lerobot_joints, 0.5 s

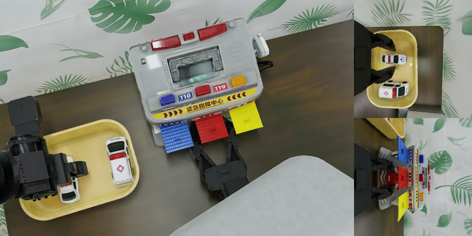R joints 17 -21 52 -95 -7 -16 -52, 325 -60 45, 97 -2 -26, -2 -100 0, 43. L joints -90 64 -127 -116 137 23 51, 297 259 37, 4 0 -100, -3 -100 0, 55. Camera 165 51 1013, 18 -6 -98, -29 -96 0
{"right_j1.pos": 16.6, "right_j2.pos": -20.8, "right_j3.pos": 52.2, "right_j4.pos": -94.8, "right_j5.pos": -7.3, "right_j6.pos": -16.5, "right_j7.pos": -52.3, "right_grip.pos": 46, "left_j1.pos": -89.9, "left_j2.pos": 64.4, "left_j3.pos": -126.7, "left_j4.pos": -116.4, "left_j5.pos": 136.9, "left_j6.pos": 22.9, "left_j7.pos": 51.0, "left_grip.pos": 60}

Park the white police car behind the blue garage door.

{"right_j1.pos": 18.3, "right_j2.pos": -21.3, "right_j3.pos": 53.1, "right_j4.pos": -93.9, "right_j5.pos": -6.0, "right_j6.pos": -19.1, "right_j7.pos": -53.3, "right_grip.pos": 62, "left_j1.pos": -88.5, "left_j2.pos": 62.7, "left_j3.pos": -127.2, "left_j4.pos": -114.7, "left_j5.pos": 135.7, "left_j6.pos": 22.7, "left_j7.pos": 49.6, "left_grip.pos": 61}
